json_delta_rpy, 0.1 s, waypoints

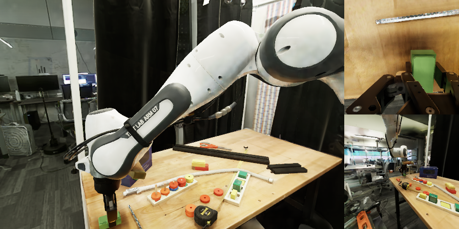R 611 286 32, 1 0 -100, -94 34 -1, 32. Camera 134 472 482, 70 -67 -25, -70 -72 -2

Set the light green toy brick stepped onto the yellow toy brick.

{"arm": {"position": {"x": 0.4, "y": -28.3, "z": 70.0}, "rotation": {"roll": -0.5, "pitch": 0.4, "yaw": 0.1}, "grip": 0.00}}
